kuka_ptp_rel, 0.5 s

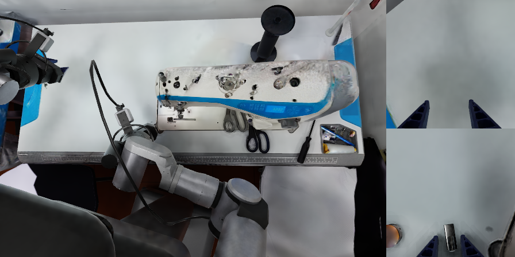R joints -38 -10 70 -101 -9 76 -46, 273 120 14, 39 35 -85, 66 -75 -1, 23. L joints -1 55 4 -111 43 68 92, 403 417 109, 54 4 -84, -28 -93 -22, 40. Camera 208 -150 843, 13 12 -98, 26 -96 -8

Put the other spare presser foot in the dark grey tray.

R: PTP_REL {A1 -1.40, A2 -0.50, A3 0.95, A4 0.27, A5 -0.77, A6 -0.53, A7 1.19}
R: GRIP(0.0)
